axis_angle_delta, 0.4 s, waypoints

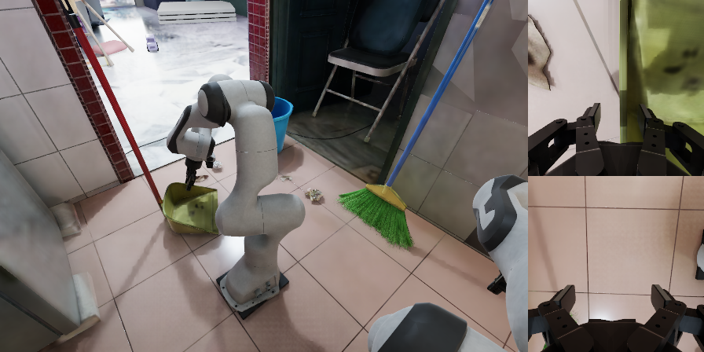R 337 -251 322, 3 -1 -100, -100 -2 -3, 85. L -9 799 73, -38 6 -92, -35 -93 9, 43. Camera -304 -142 917, 48 59 -65, 78 -63 0

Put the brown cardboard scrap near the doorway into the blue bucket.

left position: 0.1 0.0 0.2; rotation: 0.52 0.11 0.85 0.8; gripper: 4.3
